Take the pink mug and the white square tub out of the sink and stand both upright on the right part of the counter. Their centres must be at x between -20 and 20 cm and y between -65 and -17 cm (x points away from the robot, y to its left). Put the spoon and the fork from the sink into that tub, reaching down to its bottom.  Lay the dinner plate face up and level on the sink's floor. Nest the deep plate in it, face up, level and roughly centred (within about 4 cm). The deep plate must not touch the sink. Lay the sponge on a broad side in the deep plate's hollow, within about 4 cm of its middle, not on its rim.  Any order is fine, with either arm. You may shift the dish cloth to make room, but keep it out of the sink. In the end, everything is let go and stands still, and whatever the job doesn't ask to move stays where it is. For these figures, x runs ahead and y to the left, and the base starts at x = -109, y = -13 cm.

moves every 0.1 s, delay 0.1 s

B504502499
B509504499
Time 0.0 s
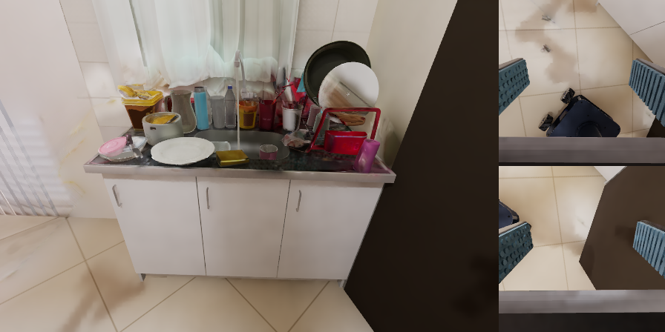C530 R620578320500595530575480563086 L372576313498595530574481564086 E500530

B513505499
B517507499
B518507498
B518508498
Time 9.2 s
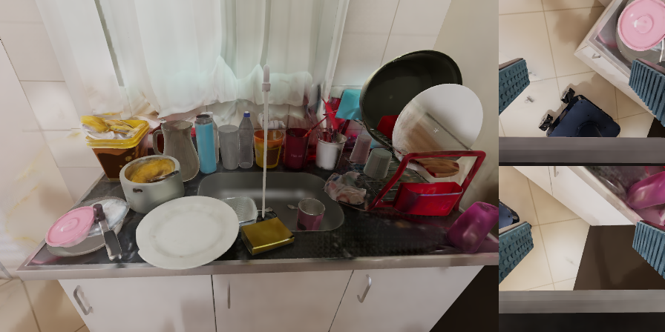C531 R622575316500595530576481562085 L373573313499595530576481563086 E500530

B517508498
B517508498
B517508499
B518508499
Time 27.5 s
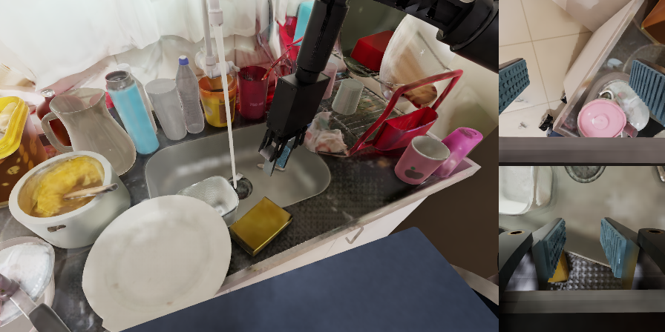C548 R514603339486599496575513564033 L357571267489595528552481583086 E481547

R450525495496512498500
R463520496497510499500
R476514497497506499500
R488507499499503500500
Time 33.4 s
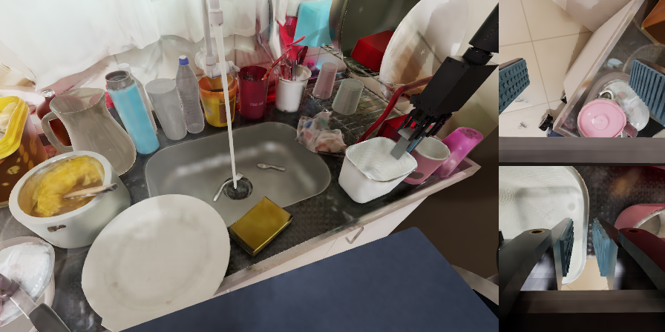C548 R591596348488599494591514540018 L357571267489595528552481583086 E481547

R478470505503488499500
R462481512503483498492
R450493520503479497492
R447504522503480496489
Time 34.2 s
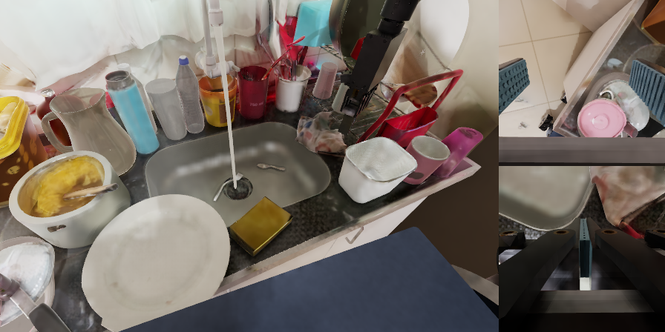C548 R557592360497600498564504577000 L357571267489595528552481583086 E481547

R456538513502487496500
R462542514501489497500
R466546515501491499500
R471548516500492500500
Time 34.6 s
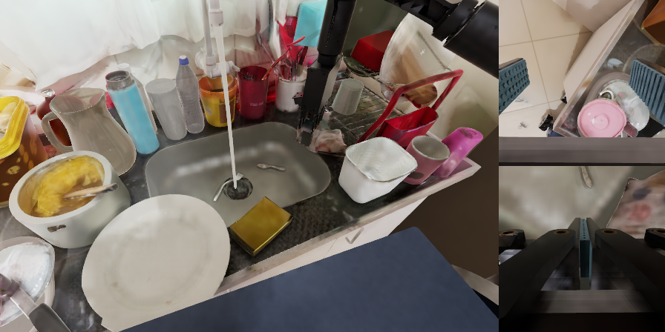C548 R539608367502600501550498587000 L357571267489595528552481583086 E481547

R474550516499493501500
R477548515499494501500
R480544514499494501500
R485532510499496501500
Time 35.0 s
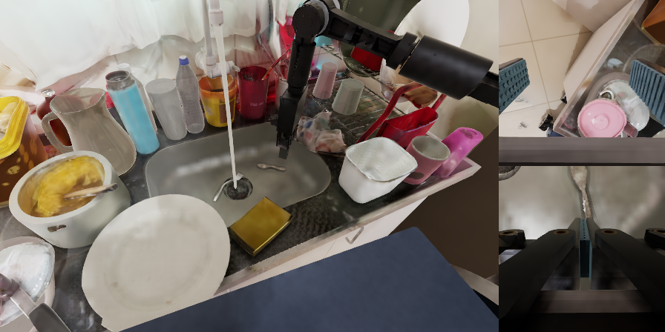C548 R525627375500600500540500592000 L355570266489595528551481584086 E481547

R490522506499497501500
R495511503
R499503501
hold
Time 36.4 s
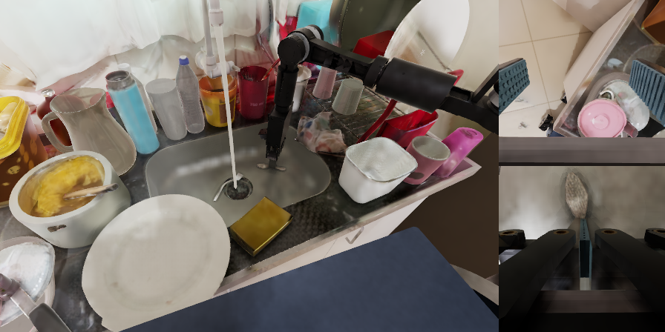C548 R520641378499600499536501593000 L355570266489595528551481584086 E481547

hold
hold
R500502500
R500504500
R500503500
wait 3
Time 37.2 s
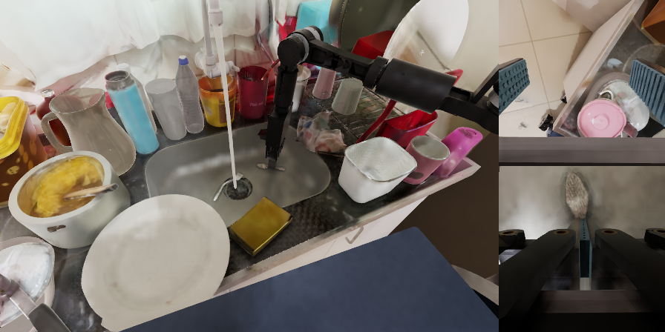C548 R523642377499600500536501593000 L357571267489595528552481583086 E481547

R500500500
R501499500
R491500502
R481501505
R479501505
R479501503
R488501501
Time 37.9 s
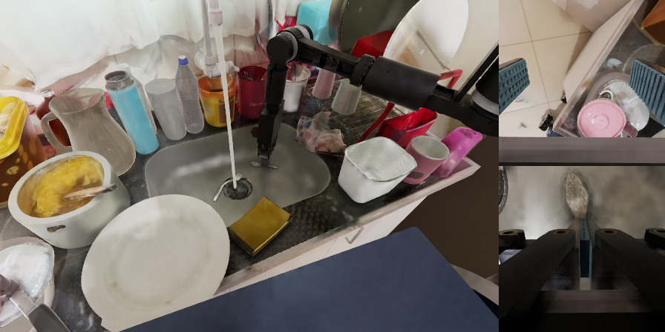C548 R517642378499600500537501593000 L357571266489595528552481583086 E481547

R500500500
R500500500 B500500500
R504502499
R504501499
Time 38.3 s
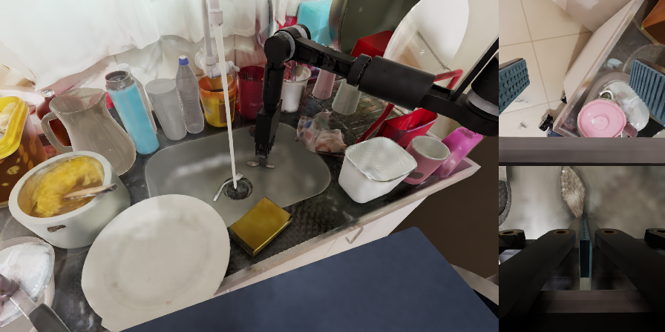C548 R513641380499600500536501593000 L355570266489595528551481584086 E481547

hold
hold
hold
R501490500500500501514
R502481499500499502507
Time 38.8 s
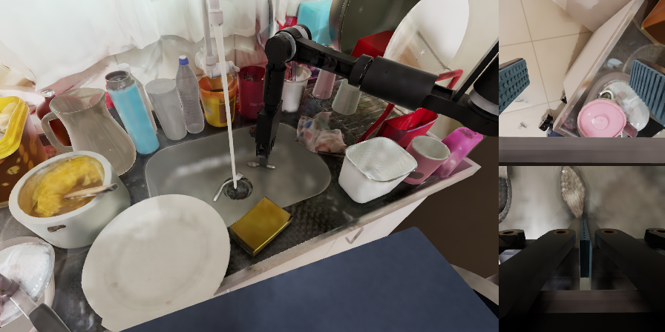C548 R513641380498600500536501593000 L355570266489595528551481584086 E481547

R504482499502494507523
R506487498503491511517
R507495500503491512519
R506502500503490513509
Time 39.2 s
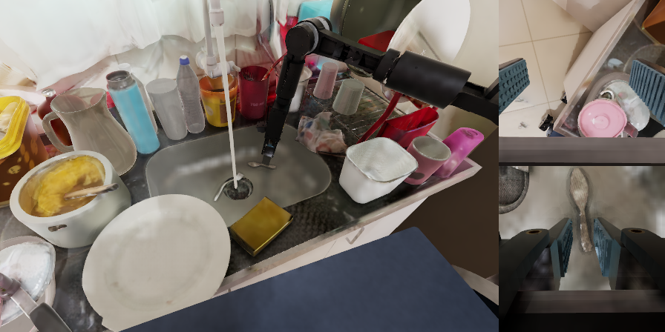C548 R515634379487599502526502597022 L355570266489595528551481584086 E481547

R505504500503493510505
R505504501502496506500
R501502500501498503500
hold
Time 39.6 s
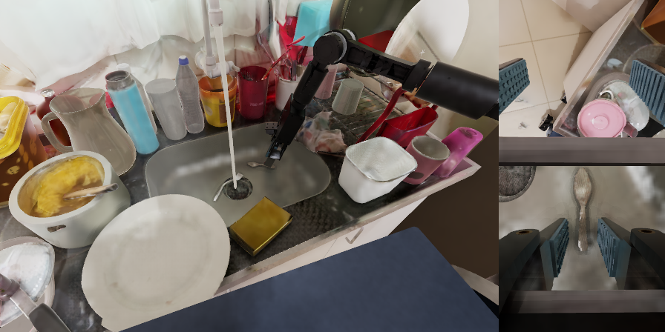C548 R517635379474597504516500599027 L355570267489595528551481584086 E481547

hold
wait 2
R497507500500499500500
R494513500500498500500
R496512499
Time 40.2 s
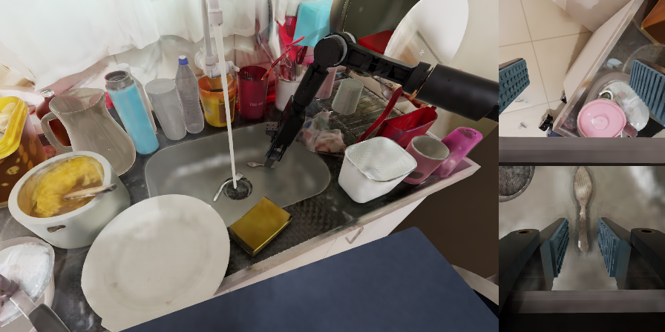C548 R516637379474596503515501599027 L355570266489595528551481584086 E481547

R499509500
R500508500
R500507500
R500504500500500499472
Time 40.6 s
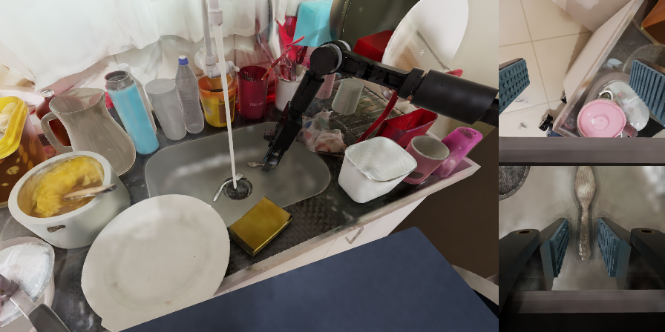C548 R515641379474596503514501599027 L355570266489595528551481584086 E481547

R500501500500500499472
R500499499500500500483
R500498499500500500492
R500499500500500500492
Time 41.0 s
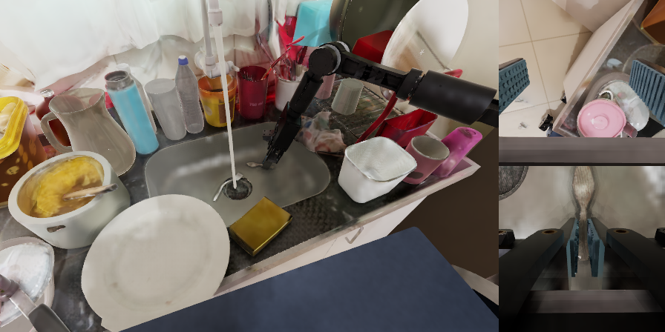C548 R515641379474596503514500599008 L355570266489595528551481584086 E481547

R500500500500500500492
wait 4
R501488499
R501476499
R511463493499499498492
R522455487499499496492
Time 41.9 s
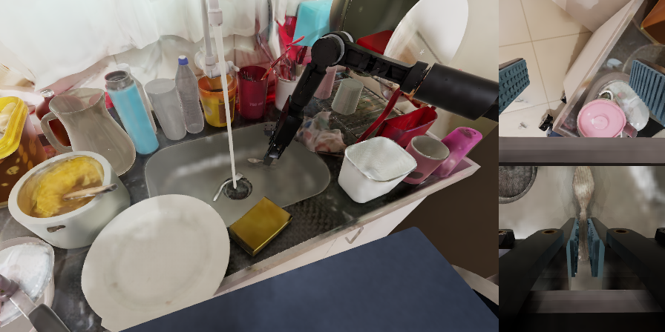C548 R516634378475597503514501599008 L355570266489595528551481584086 E481547

R528451484500499496492
R530450483500499495492
R531451483500499495492
R531451481500498495492
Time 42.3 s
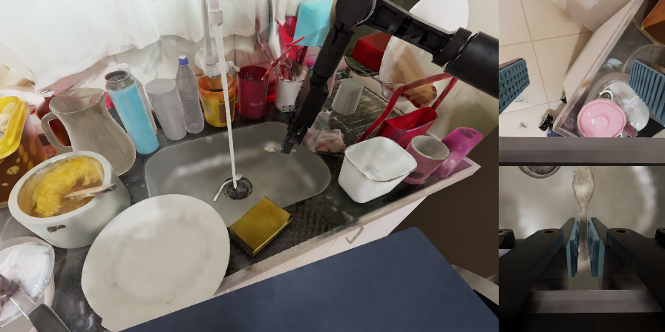C548 R528614371482598501512501599008 L355570266489595528551481584086 E481547

R533454480501499494492
R535455479501499494492
R538460476501498493492
R542463474502497491492
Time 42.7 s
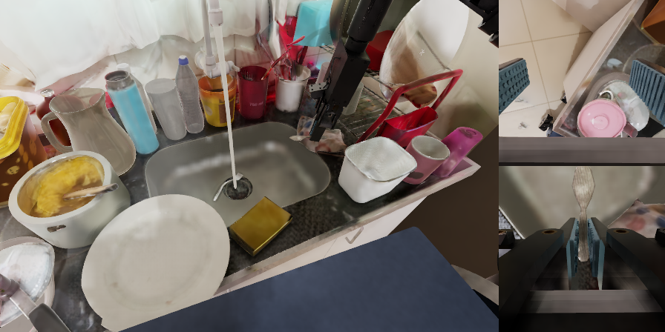C548 R543594362491600502510499599008 L355570266489595528551481584086 E481547

R544468474500497490492
R546470473498498488492
R546480473498498486492
R544490474498497484492
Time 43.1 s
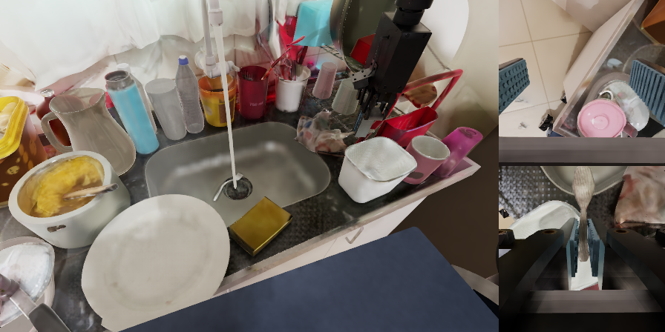C548 R563581350508600500506499600008 L355570266489595528551481584086 E481547

R533512480500497485492
R522531485501497488492
R512535491501498493492
R504534497
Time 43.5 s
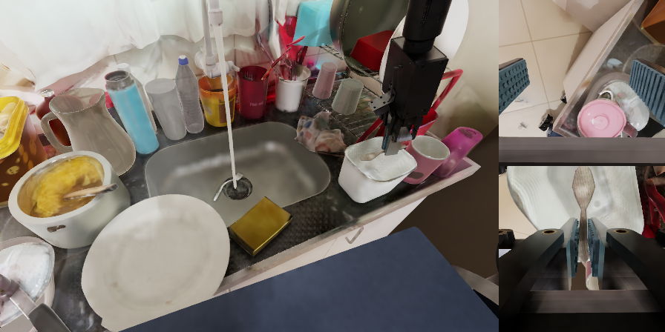C548 R576588342527596501501498600008 L355570266489595528551481584086 E481547

R501533499
R501532499
R501528499
R501523500
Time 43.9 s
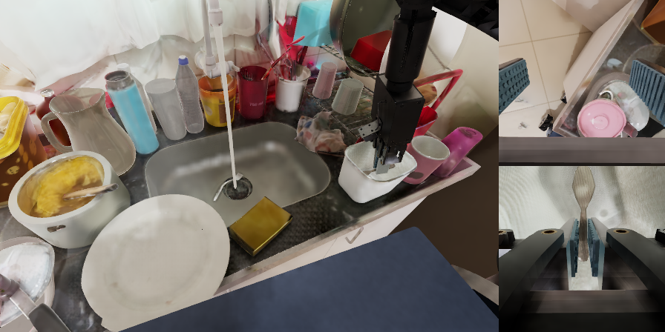C548 R576601341529596502501498600008 L355570266489595528551481584086 E481547

R500512500500500500514
R500503499500500500512
R500501500500500500510
hold
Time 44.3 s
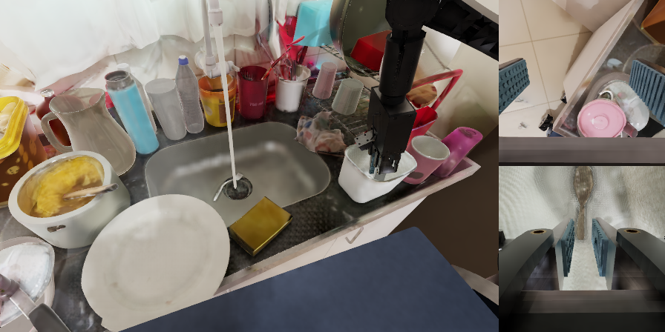C548 R576606341529596502501498600017 L355570266489595528551481584086 E481547

hold
hold
R500487500
R500474500
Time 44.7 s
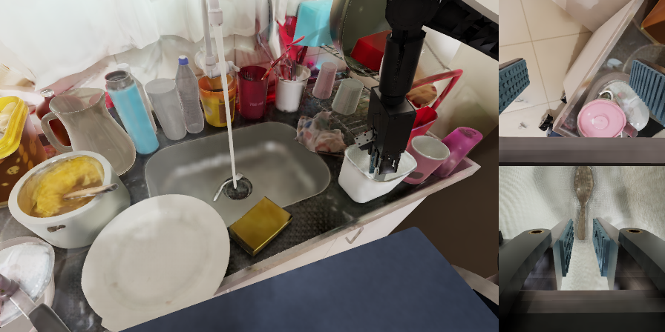C548 R576605341529596502501498600018 L355570266489595528551481584086 E481547

R498461501
R496451501500499501500
R475462506498494507500
R456477511496489512500
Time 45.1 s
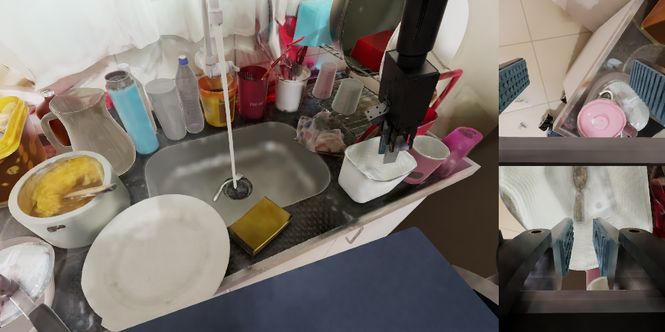C548 R574589342526597501499499600018 L355570267489595528551481584086 E481547

R445492513495489514507
R440503513495490515507
R440511513495490515509
R441516513495490515505
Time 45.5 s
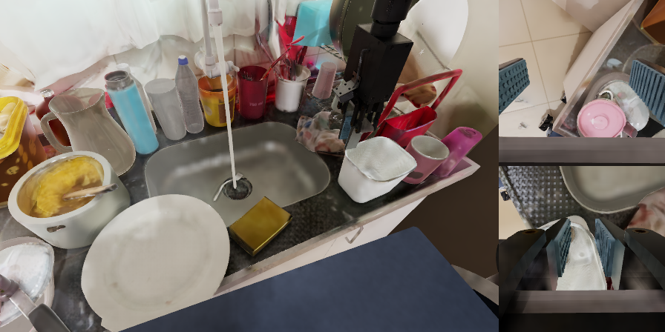C548 R550586347505600497482504598024 L355570266489595528551481584086 E481547

R443522513495491514505
R445527512496491513500
R449533511497492511500
R451536511497493510500
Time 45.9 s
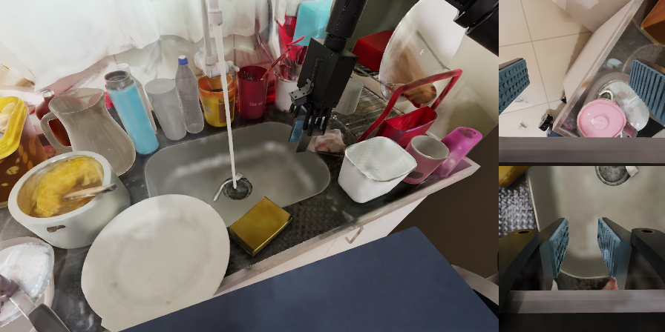C548 R526596353485598490467505594028 L355570266489595528551481584086 E481547

R453541510496493510500
R455544509496493509500
R458546508497494508500
R460548508497495508500
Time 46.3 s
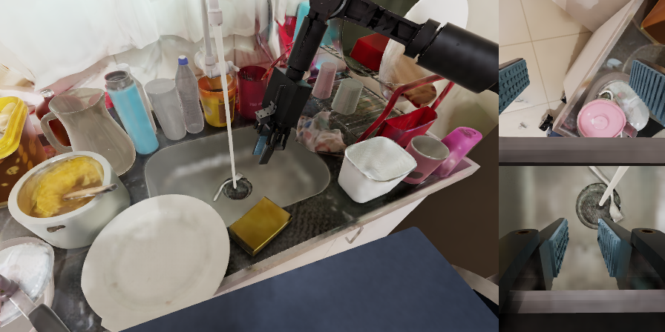C548 R505613358473595483457503590028 L355570266489595528551481584086 E481547

R464546507497495507500
R466544506498496506500
R475532504498497505500
R483523502498498503500
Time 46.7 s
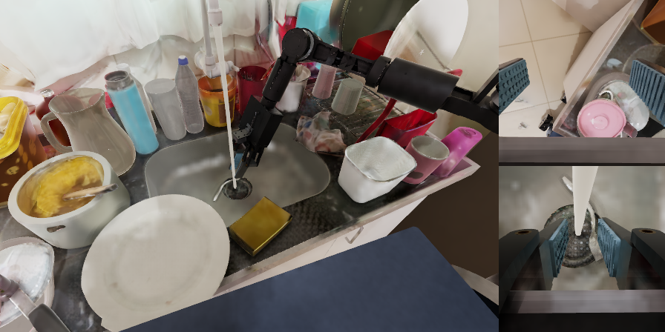C548 R491631361464591478450502587028 L355570266489595528551481584086 E481547

R491511500
R498503499
hold
hold
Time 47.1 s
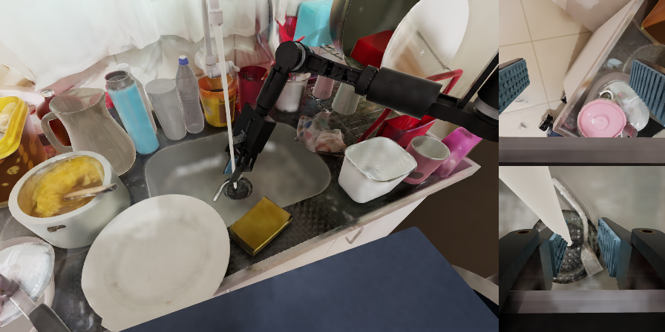C548 R487635361463590476449502586028 L355570266489595528551481584086 E481547

R497506500501498500500
R495512501501496501500
R496511500
R498509500
R500507500
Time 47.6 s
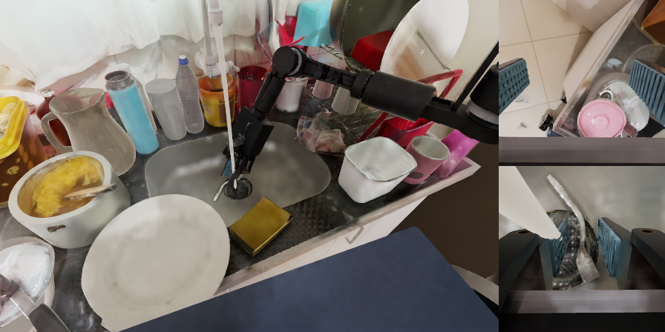C548 R486639361463590476446500584028 L355570266489595528551481584086 E481547

R500506500
R500504500500499500472
R500502500500499500472
R500500500500500500483
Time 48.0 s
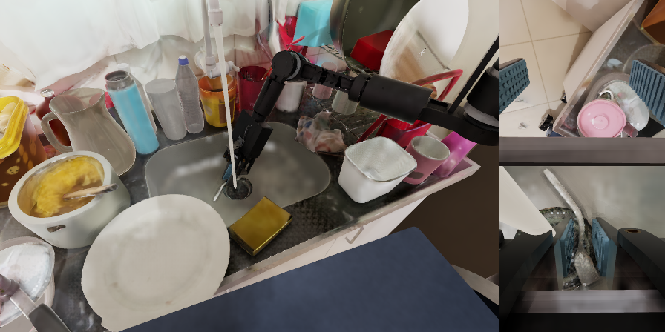C548 R485641361463589476446500584012 L355570266489595528551481584086 E481547

R500500500500500500494
R500501500500500500494
R500501500500500500494
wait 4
R501487500500501499494
R501474500
R514462499501504497494
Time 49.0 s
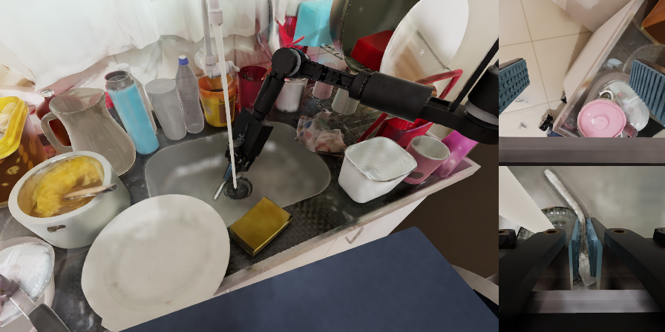C548 R486638362463590476446500584007 L355570266489595528551481584086 E481547

R527454497503508493494
R534451498504509492494
R537450497505509492494
R539450497505510491494
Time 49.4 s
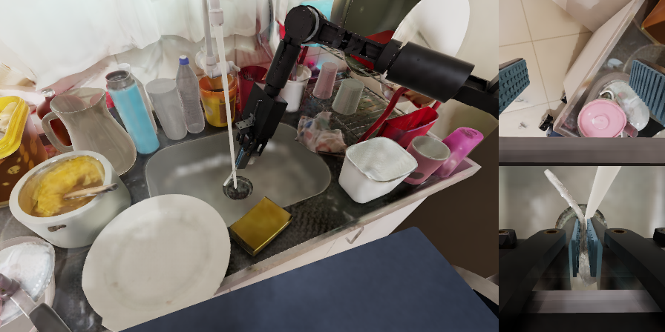C548 R497618359470594483457503590007 L355570266489595528551481584086 E481547

R539450497505510491494
R542454496505510490494
R544456496506510490494
R548461494507510490494
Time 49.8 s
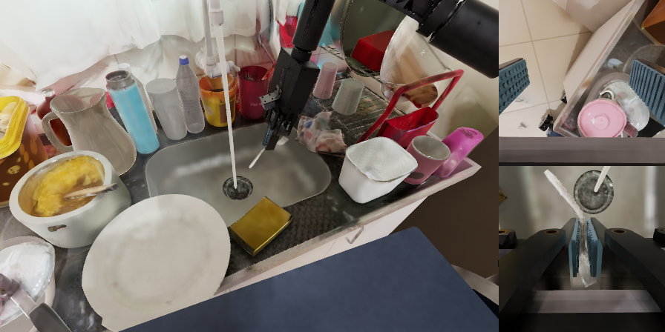C548 R515598358483598493472501596007 L355570266489595528551481584086 E481547

R552466493507510489494
R554470494506510489494
R555472495506511489494
R557474496505511489494
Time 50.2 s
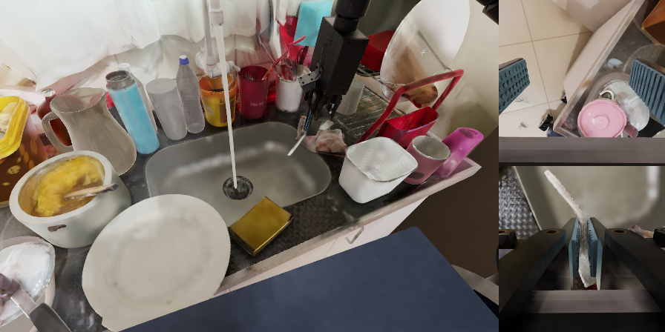C548 R535586355497600503485496599007 L355570266489595528551481584086 E481547

R558476495504510488494
R558481492505512488494
R558487489506514488494
R544506481507515489494
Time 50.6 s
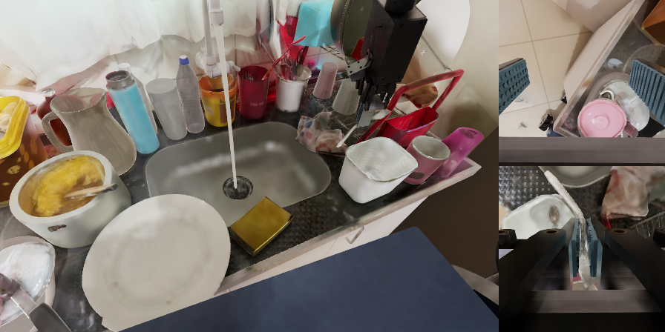C548 R563575352519598510503489599007 L355570266489595528551481584086 E481547

R530523474509515491494
R517533479507510494494
R508536488504506497494
R504535494
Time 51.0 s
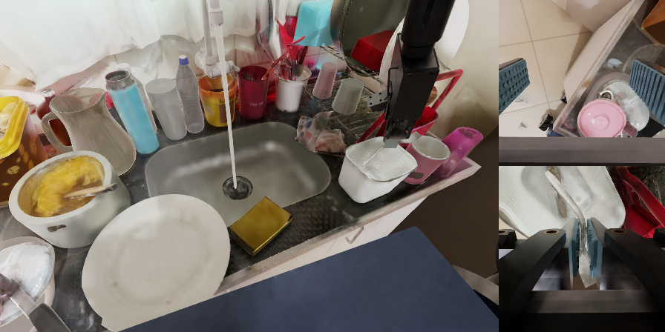C548 R575583344532593515519477595007 L355570266489595528551481584086 E481547

R501534498
R500529500
R501524499
R501513499499500500514
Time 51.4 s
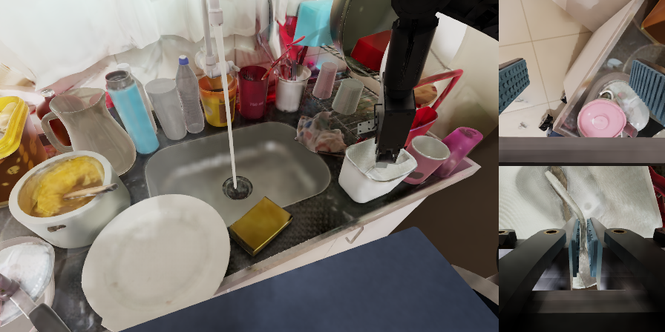C548 R576598343534593516521476595007 L355570266489595528551481584086 E481547

R500504500499500500513
R500500500500500500512
hold
hold
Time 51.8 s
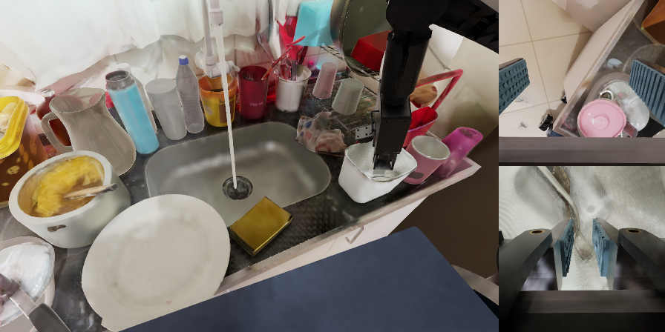C548 R576600343534593515521476595018 L355570266489595528551481584086 E481547

hold
R500489500 L511502502499503499500
R500477500 L521503503498505497500
R493468498499497500500 L533505505497506497500
R486463496498494501500 L544507507496507497500
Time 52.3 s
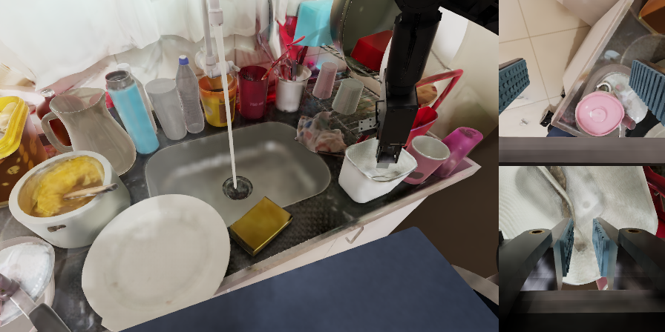C548 R575594343533593516521477595018 L361571267493596527554481582086 E481547

R468474491496487503500 L549509507497507497500
R452486487494481504500 L552510507497507498500
R446497484494481505513 L553511508497506498500
R444504484495484507513 L552512508498505498500
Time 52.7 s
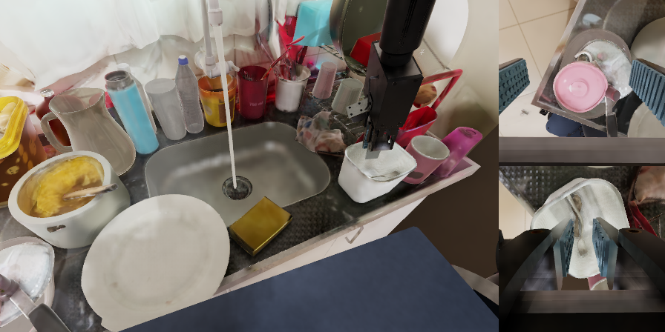C548 R560585338526595515501484599020 L383574271499597523561482578086 E481547

R443508485495485508518 L552513508498505498500
R444510485495486508511 L552513508497506498500
R445512484495486507511 L551514508497506499500
R445513484495486506506 L551516508497505499500
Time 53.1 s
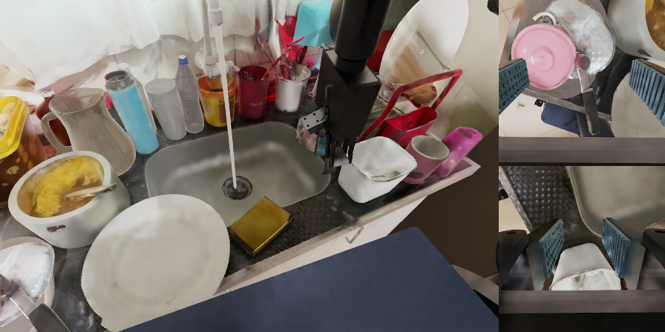C548 R536588332511599512480490598038 L405580275504598519566483574086 E481547

R445513484495486505500 L550520507497506498500
R446513483494485504500 L548524507498506498500
R447515483494484504500 L545529505498505498500
R446518483494484504500 L544532504498506498500
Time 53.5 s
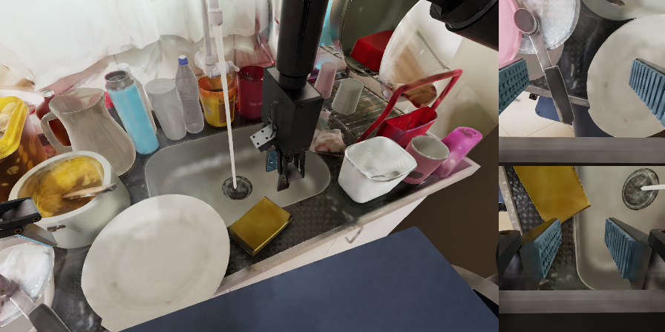C548 R512593325502600505459496591041 L426589279508598516570483569086 E481547

R452520484495485504500 L538531503498505498500
R457522485495485504500 L532531502498504498500
R469517490496489503500 L523523501499503499500
R480512492498493502500 L515515500499502499500
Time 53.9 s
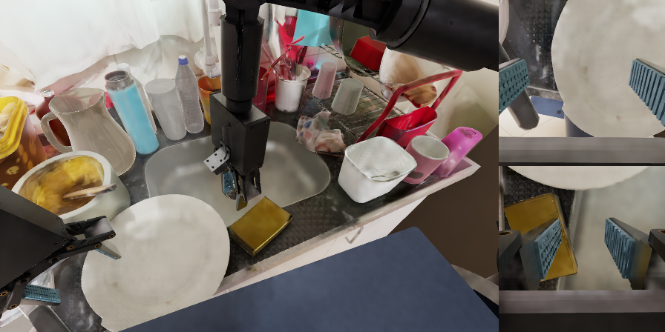C548 R492601318495600496439500580041 L442601280512598512574483565086 E481547

R491506496499496501500 L508507500
R498502499 L502502500
hold
hold
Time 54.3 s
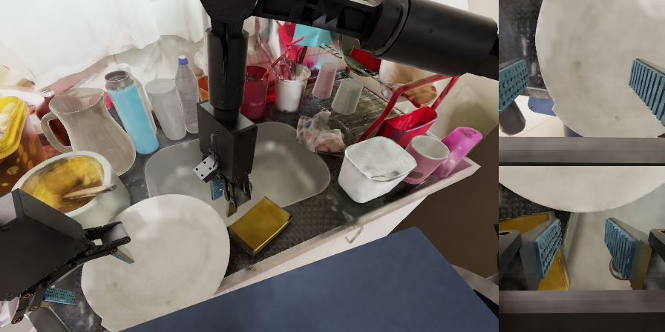C548 R488604316494600495435500576041 L445604280513598511575483564086 E481547

hold
R498503504500496499500 L503504497500496500500
R495506507500493499500 L505507495500492500500
R496507504500496500500 L503507496500496500500
R499506501 L501506499
R500506500 L500505500
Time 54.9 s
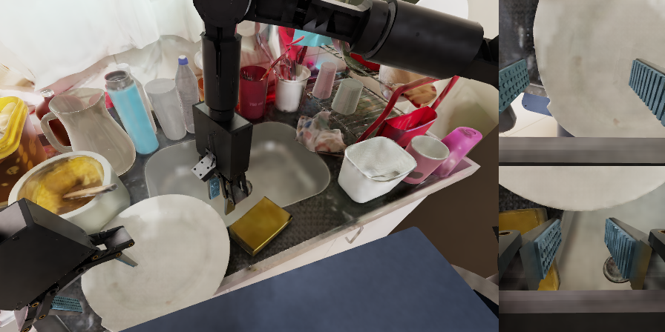C548 R487606318495600494431501572041 L446607279513598512570483569086 E481547

R500506500 L500505500
R500506500 L500506500
R500505500 L500506500
R500505500 L500506500
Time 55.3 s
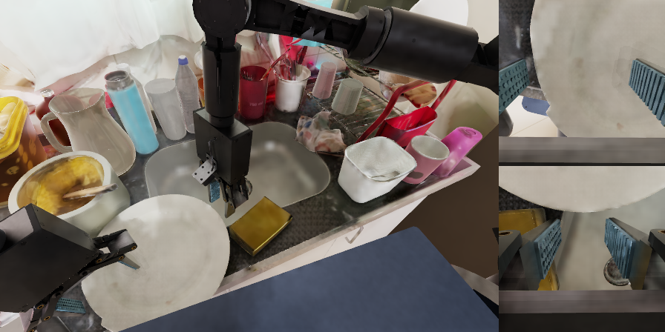C548 R487608318495600494431501572041 L446609279512598512571483568086 E481547

R500506500 L500505500
R500506500 L500505500
R500506500 L500506500
R500505499 L500506500
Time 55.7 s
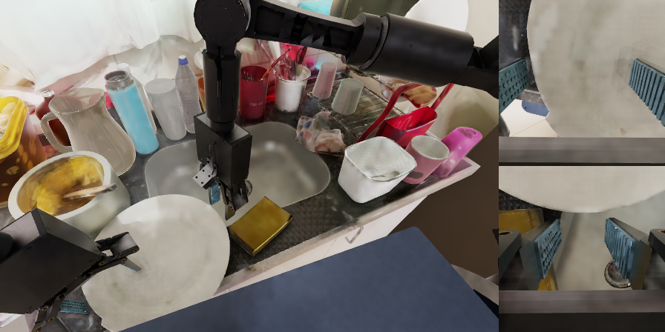C548 R487611318495600494430501572041 L446611279512598512571483568086 E481547

R499505499 L501505501
R496503496 L504503504
R493501493 L507501507
R493501493 L507500506
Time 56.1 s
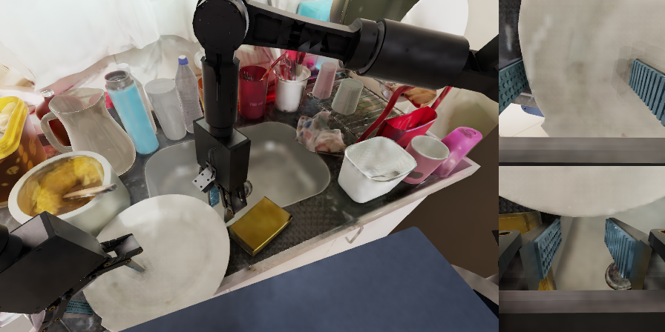C548 R486612317495600495431501572041 L447613280512599512571483568086 E481547

R495501495 L505500505
R497500497 L503500503
R498500498 L502500502
R498500497 L502500502
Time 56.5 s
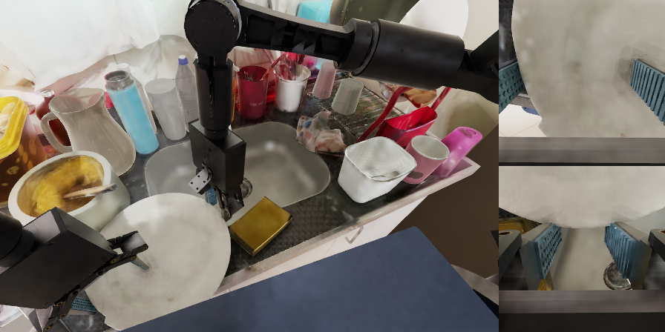C548 R485612317496600496431500572041 L448614280511599511571484569087 E481547

R498500498 L502500502
R499500498 L502500502
R499499497 L502499502
R498500498 L502499502
R498500498 L502499502
R499500497 L502500502
R499490497 L502490502
R499479498 L502479502
R509479504 L513479508
R520482508 L524482514
